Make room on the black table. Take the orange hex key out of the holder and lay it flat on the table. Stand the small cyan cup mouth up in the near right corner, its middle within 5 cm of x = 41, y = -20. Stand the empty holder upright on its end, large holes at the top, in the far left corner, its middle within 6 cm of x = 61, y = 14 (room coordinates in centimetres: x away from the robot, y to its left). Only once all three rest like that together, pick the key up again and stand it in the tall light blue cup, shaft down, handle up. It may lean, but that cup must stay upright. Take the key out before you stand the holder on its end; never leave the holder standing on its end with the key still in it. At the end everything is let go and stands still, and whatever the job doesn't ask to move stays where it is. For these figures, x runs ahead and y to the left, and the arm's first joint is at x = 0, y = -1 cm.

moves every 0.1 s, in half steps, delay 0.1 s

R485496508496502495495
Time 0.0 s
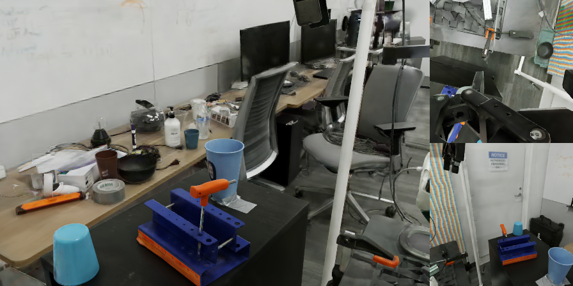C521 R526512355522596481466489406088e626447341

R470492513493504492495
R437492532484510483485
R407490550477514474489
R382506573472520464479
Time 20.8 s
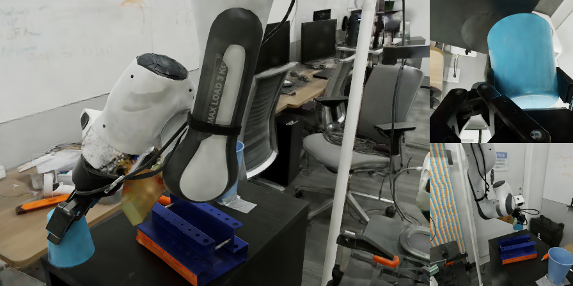C521 R435598396446583514476501403066e535466367

R494484503517486468490
R492474502524480456490
R495462504529474445490
R501454510533470443490
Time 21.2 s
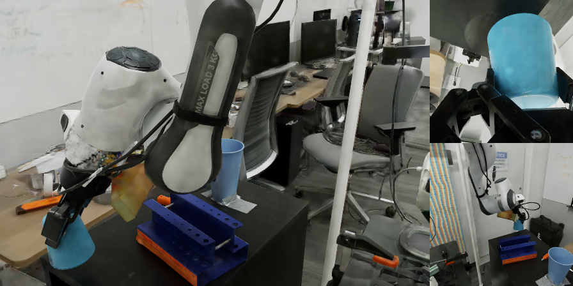C521 R434599396458589518483511402066e536465367

R510456515533468438490
R518464517532468436490
R526472514531470435490
R529478513529470434490
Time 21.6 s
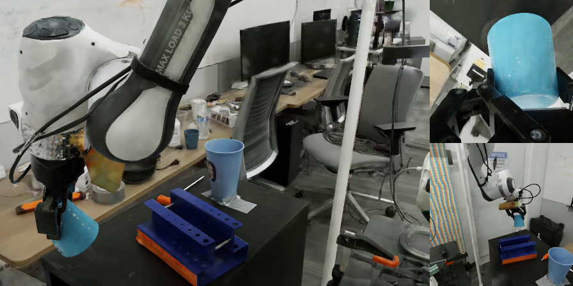C521 R435594397483594528504529404066e537463367

R530488512526472430490
R531496510526472430490
R534504505523474428490
R537508504521476427490
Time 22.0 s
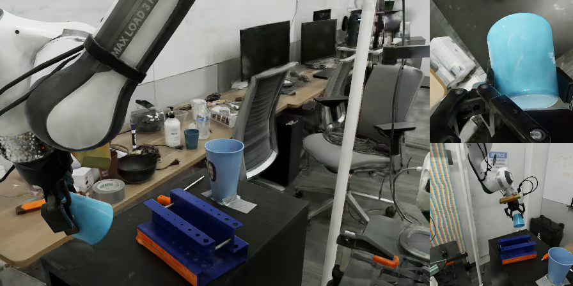C521 R441592397511591539528535411066e534467364

R541512499519480426490
R545514497517482425490
R548522492514484423490
R552526487511488424490
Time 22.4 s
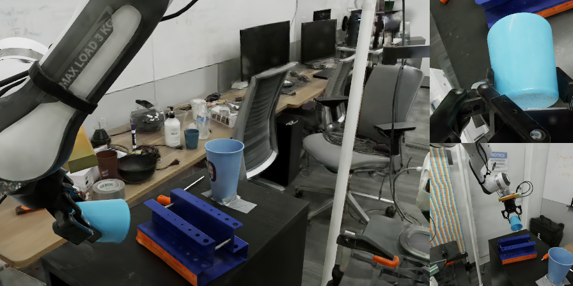C521 R450594394538579549549527417066e526477359

R554538479509492423490
R558546472507496424490
R543568475504498438490
R528586481501502455490
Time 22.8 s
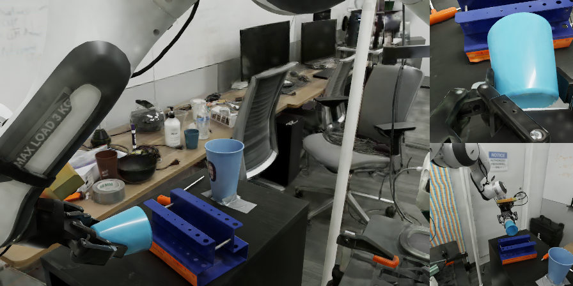C521 R461599390562557554561509421066e518494354

R511576492501504473490
R502558501499506486490
R494526506499506493490
R492502507499506497490
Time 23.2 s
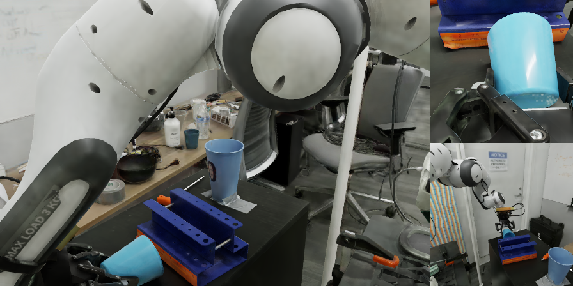C521 R464612387569547556563500422066e514512352

R493496505
R496498507
R501498507500504500522
R502498508501504498522
